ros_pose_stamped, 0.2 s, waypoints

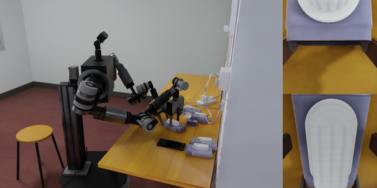R 601 -113 57, 0 0 -100, -66 -75 0, 74. L 544 -61 26, 38 -33 -87, -67 -75 0, 68. Base. Camera 406 -1699 839, -2 94 -34, 100 2 0
right_pose: {position: {x: 0.6014, y: -0.1127, z: 0.0568}, orientation: {x: -0.935, y: 0.355, z: 0.001, w: 0.001}}
right_gripper: {position: 0.0740}
left_pose: {position: {x: 0.5443, y: -0.0614, z: 0.0255}, orientation: {x: 0.902, y: -0.345, z: 0.243, w: 0.091}}
left_gripper: {position: 0.0684}
base: {forward: 0.0000, left: 0.0000, turn_left: 0.000}

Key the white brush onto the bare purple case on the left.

right_pose: {position: {x: 0.5975, y: -0.1094, z: 0.0588}, orientation: {x: -0.934, y: 0.358, z: 0.002, w: 0.001}}
left_pose: {position: {x: 0.5443, y: -0.0611, z: 0.0254}, orientation: {x: 0.902, y: -0.345, z: 0.243, w: 0.091}}
left_gripper: {position: 0.0275}
base: {forward: -0.0001, left: 0.0002, turn_left: -0.001}
